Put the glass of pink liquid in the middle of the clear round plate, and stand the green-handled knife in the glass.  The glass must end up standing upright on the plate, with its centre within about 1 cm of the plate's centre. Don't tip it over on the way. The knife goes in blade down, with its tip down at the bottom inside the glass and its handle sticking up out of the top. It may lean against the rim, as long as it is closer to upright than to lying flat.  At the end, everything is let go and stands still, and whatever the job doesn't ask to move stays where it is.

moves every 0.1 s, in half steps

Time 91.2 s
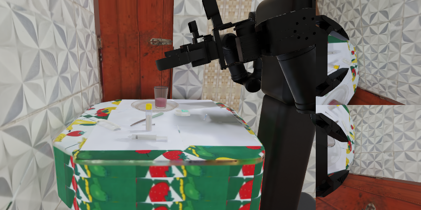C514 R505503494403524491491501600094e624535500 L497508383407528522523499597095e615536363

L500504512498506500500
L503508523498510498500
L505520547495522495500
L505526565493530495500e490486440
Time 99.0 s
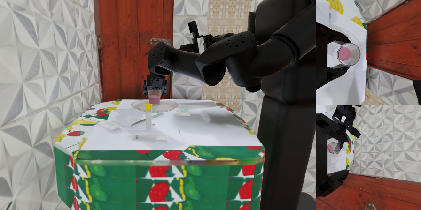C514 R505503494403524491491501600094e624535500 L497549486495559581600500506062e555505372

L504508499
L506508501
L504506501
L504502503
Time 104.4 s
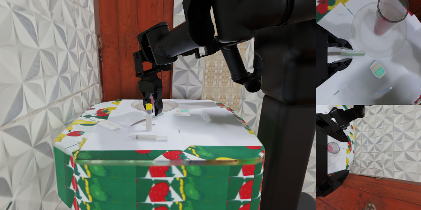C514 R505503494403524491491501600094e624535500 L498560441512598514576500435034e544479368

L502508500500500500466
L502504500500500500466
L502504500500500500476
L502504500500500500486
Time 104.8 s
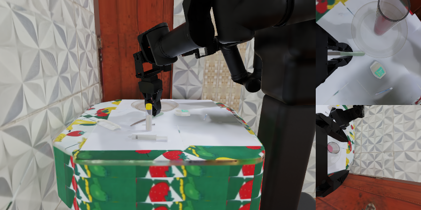C514 R505503494403524491491501600094e624535500 L498561441511598514576500435015e544479368

L502502500500500500486
L502502500500500498486
hold
hold
hold
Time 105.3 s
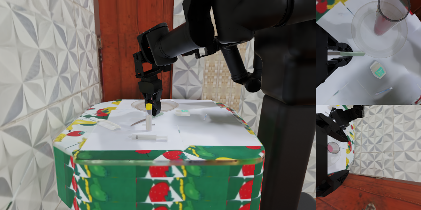C514 R505503494403524491491501600094e624535500 L498561441512598514576500435015e544479368

hold
L501488506502498498490
L502472512505496497490
L501436524511494494490
L495406536520492491490
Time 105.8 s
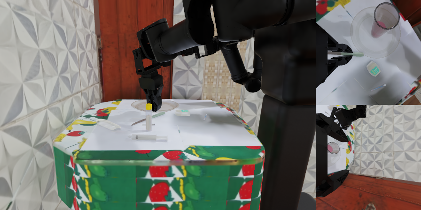C514 R505503494403524491491501600094e624535500 L499557444515597517578499437008e544479368

L488390543526488490492
L488392543526486488500
L489394545528486486500
L500500500500500500500
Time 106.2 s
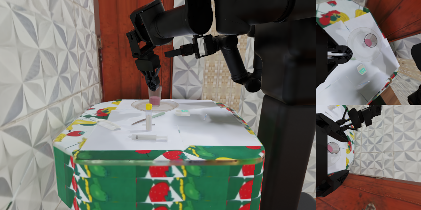C514 R505503494403524491491501600094e624535500 L498537452521591536583503444000e543474367

L500500500500500500500
L507488509505498495500
L493474509506498499500
L498492500
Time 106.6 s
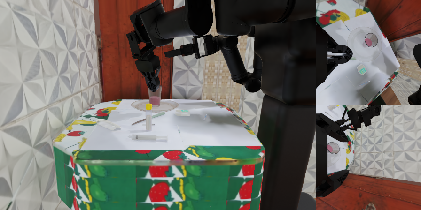C514 R505503494403524491491501600094e624535500 L498537453522590537583502444000e543475367

L500494500
L500494502
L498494500
L498494500
L498496500
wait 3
L499500494495502503514
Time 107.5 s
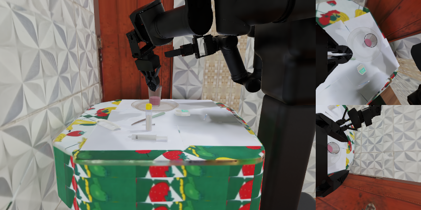C514 R505503494403524491491501600094e624535500 L498536453522590537583502444001e543474367

L498504486491504507509
L498514471482508512525
L498522461476510515519
L499516476484508510514
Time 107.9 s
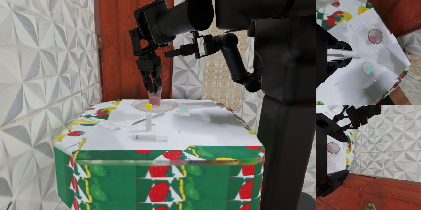C514 R505503494403524491491501600094e624535500 L498539448517595525580502440023e543472366

L501518482487506508519
L499522478486506510515
L503522480487506508511
L500518484489504506500
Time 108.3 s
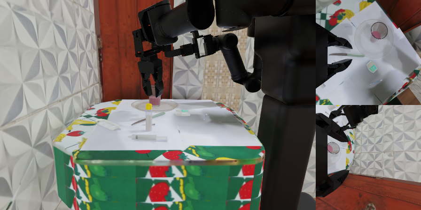C514 R505503494403524491491501600094e624535500 L497542444512598516577501437039e543471366

L500516486491504505500
L501510494495504503500
L501510494495504503500
L501512492495502503500
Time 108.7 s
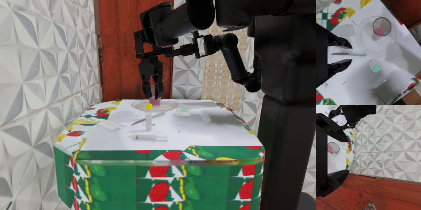C514 R505503494403524491491501600094e624535500 L497544442510599513576501435040e543471366

L501514492493502503500
L499514492493502503500
L501508496
hold
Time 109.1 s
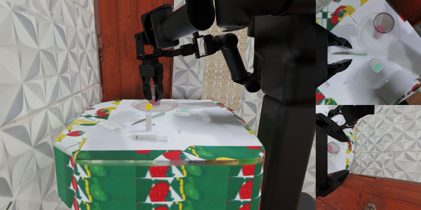C514 R505503494403524491491501600094e624535500 L497546441509599510576500434040e543471366

hold
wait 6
L504518503500502500490
L505538505500502500490
L508552503500502500492
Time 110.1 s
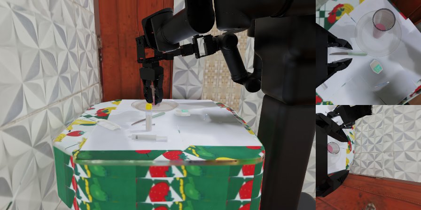C514 R505503494403524491491501600094e624535500 L498550442508599509575500433032e543473367

L508550503
L508542503
L506536503498502500500
L504530501
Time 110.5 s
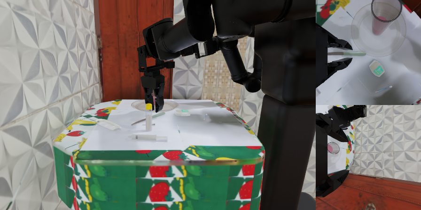C514 R505503494403524491491501600094e624535500 L499558442507599509574500433030e543476369

L504520501
L502516500
L502516500
L502518500
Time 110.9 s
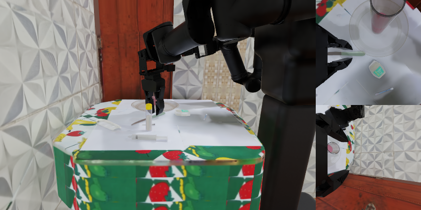C514 R505503494403524491491501600094e624535500 L499560442507599508574500433030e543478369

L502518500
L502518500
L502514500e504518501
L502508500500500498470e504516501
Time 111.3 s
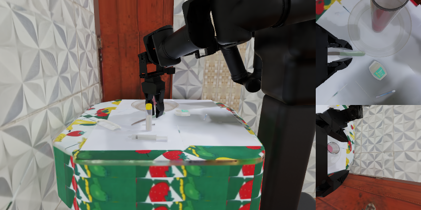C514 R505503494403524491491501600094e624535500 L499563442507599508574500432030e544480370

L504504503502500498470
L502504500500500498478
L502506498500500498483
L502506498500500498483
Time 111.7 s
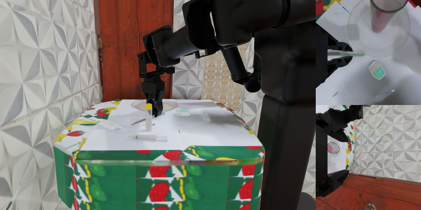C514 R505503494403524491491501600094e624535500 L499563443508599508573500432017e544480370

L502506498500500500483
L502506498
L502506498
L503506496
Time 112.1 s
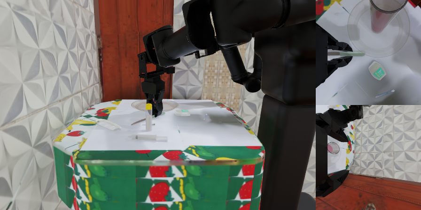C514 R505503494403524491491501600094e624535500 L499563443508599508573500432017e544480370

L503506496
L503506496
L503506496
L503506496
L503506496
L503506496
L503506496
L503506496
L503506496
L503506496
L500504486
L496502473
L494500471
L495498477
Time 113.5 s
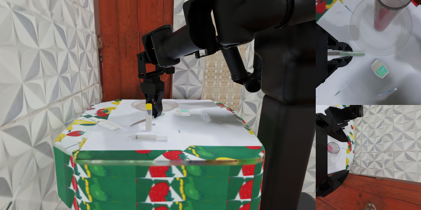C514 R505503494403524491491501600094e624535500 L498563440508599509573500432017e544480367

L495476489502498498490
L495454495505498497490
L491420517513494494490
L493402535520490491490
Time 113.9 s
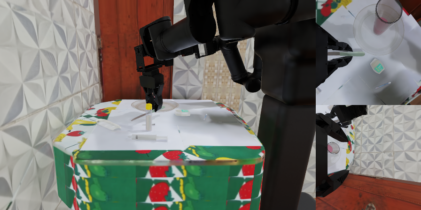C514 R505503494403524491491501600094e624535500 L499553441512598515575500434017e544477365

L491394547526486488490
L491394551531484484490
L489400551531484482490
L488404553531484482490
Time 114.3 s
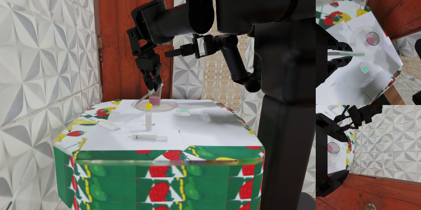C514 R505503494403524491491501600094e624535500 L498534451522591536582503443017e543474365

L490412557533484483490e500506514
L492416557533484483490e500510514
L495428560533484481490
L495432562533484483490
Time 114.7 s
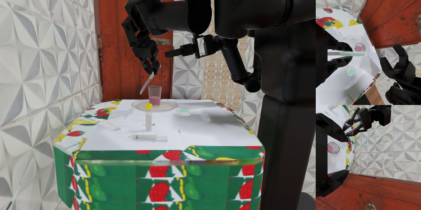C514 R505503494403524491491501600094e624535500 L497518463527577558589504454017e543476368

L495440560531484482490
L497444560531484480490
L499452564531484480490
L499458564531484480490
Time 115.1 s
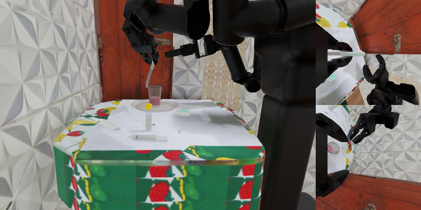C514 R505503494403524491491501600094e624535500 L496508476528558576594500465017e544479373

L501464565531486482490
L500472557529488484490
L502480541520490489490
L501486533516492490490
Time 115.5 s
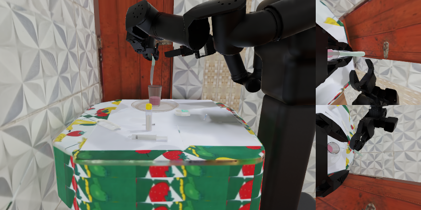C514 R505503494403524491491501600094e624535500 L497504486526542587596496473017e545484377

L503484533515494492490
L502488529513494492490e501502506
L501490522511496494490e500498502
L496496514507496497490
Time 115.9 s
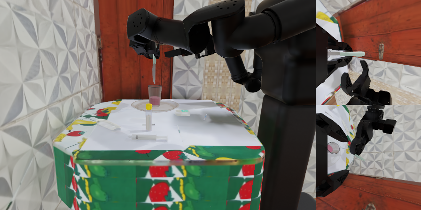C514 R505503494403524491491501600094e624535500 L497503491525533591597493476017e546486378

L498494512507496497490
L502492512507498497490
L502490514507498497490
L500488516507498497490
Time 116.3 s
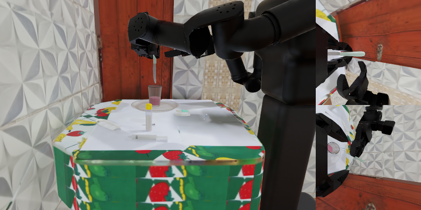C514 R505503494403524491491501600094e624535500 L497502494524529593597492478017e546487379

L500492512507498497490e498494500
L499492506e497492495
L496500497
L494496497
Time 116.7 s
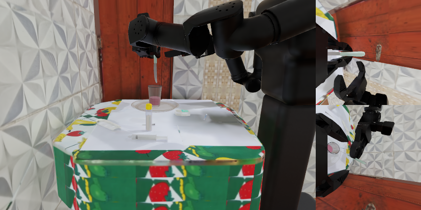C514 R505503494403524491491501600094e624535500 L498502496524527593597491478017e546487379

L494494497
L496494497
L498496500
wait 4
L500516498
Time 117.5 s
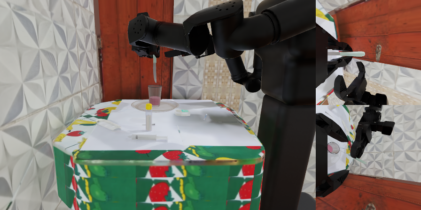C514 R505503494403524491491501600094e624535500 L497502495523527594597491478017e546487379

L501532496
L501562490
L502574488
L501562490
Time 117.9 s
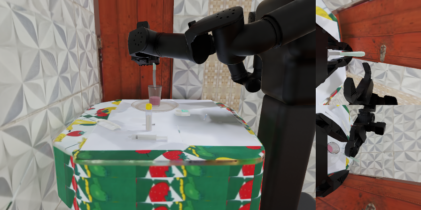C514 R505503494403524491491501600094e624535500 L497511493523526594597492478017e548491379

L503552492
L505546495
L505548495
L503538494
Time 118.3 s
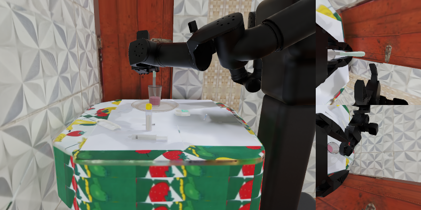C514 R505503494403524491491501600094e624535500 L497519492523526594597491478017e549494380

L503530496e500500498
L503526496e498498498
L499524494
L499520494
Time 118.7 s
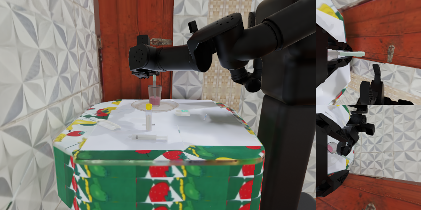C514 R505503494403524491491501600094e624535500 L497523492523526594597491478017e549494380

L501520496
L503522496
L504518499
L504512501
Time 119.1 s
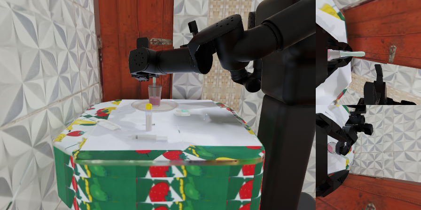C514 R505503494403524491491501600094e624535500 L497526491523526594597491478017e550495381

L504508501
L504506501
L504506501
L504506501
L504506501
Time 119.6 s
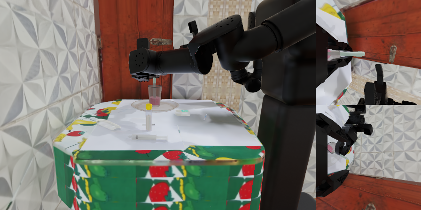C514 R505503494403524491491501600094e624535500 L497526491523527594597491478017e550495381

L502504500
hold
L500500500500500500528
L500500500500500500528
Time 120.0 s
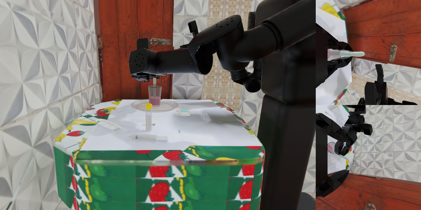C514 R505503494403524491491501600094e624535500 L497526491523527594597491478019e550495381

L500500500500500500525
L500500500500500500511
hold
hold
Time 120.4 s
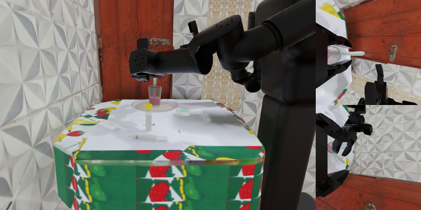C514 R505503494403524491491501600094e624535500 L497526491523527594597491478045e550495381

hold
hold
L500500500500500500540
L500502500500500500540
L500502500500500500536
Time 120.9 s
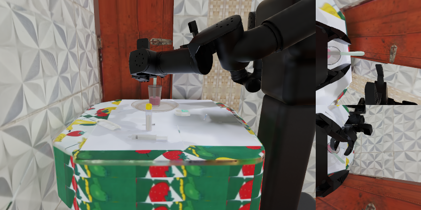C514 R505503494403524491491501600094e624535500 L497527491523527594597491478077e550495381

L500500500500500500518
L500500500500500500507
hold
hold
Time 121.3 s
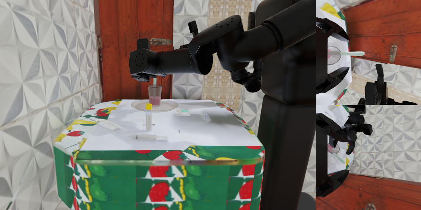C514 R505503494403524491491501600094e624535500 L497527491523527594597491478090e550495381

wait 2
L497490490
L495482481
L486460460
L482442445
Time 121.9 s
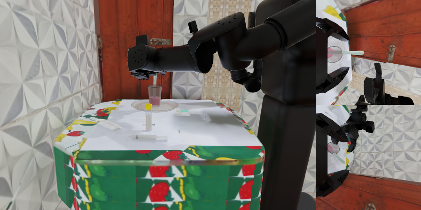C514 R505503494403524491491501600094e624535500 L497522486524527593597490478090e549494376

L479434438
L482436441
L486450456
L488464468
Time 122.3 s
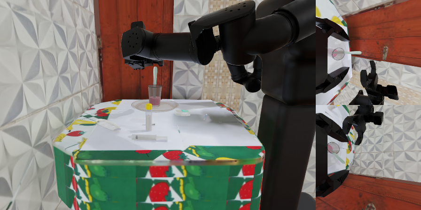C514 R505503494403524491491501600094e624535500 L494512476524527593597491478090e548490366

L496480485
L495490493
L498494500
L498496498
L498496498
L496496499
L496496499
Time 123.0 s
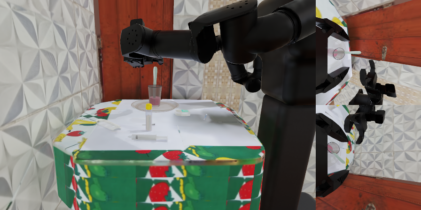C514 R505503494403524491491501600094e624535500 L493511474523527593597491478090e547490365

hold
hold
hold
hold
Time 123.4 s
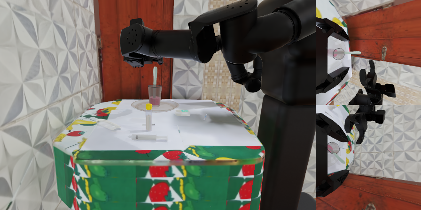C514 R505503494403524491491501600094e624535500 L493511474523527593597491478090e547489365

hold
hold
hold
hold
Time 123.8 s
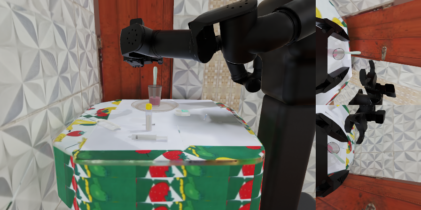C514 R505503494403524491491501600094e624535500 L493511474523527594597491478090e547489365

hold
hold
hold
hold
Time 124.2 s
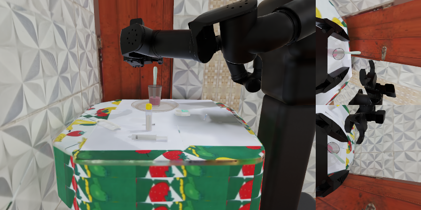C514 R505503494403524491491501600094e624535500 L493510474523527594597491478090e547489365

done
